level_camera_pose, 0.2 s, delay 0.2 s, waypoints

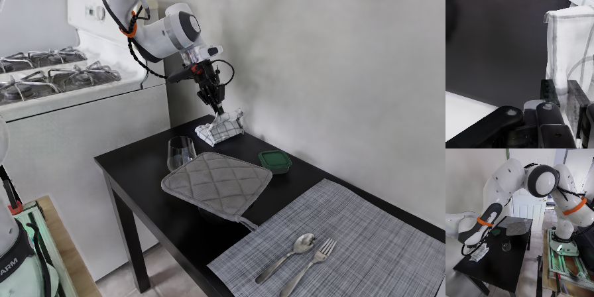R -11 392 861, 39 90 -22, -61 43 66, 9. Camera 509, 0 54 84, 100 -1 0
R497598465539590478439543566009

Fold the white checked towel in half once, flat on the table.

R489602474553577464447563557000
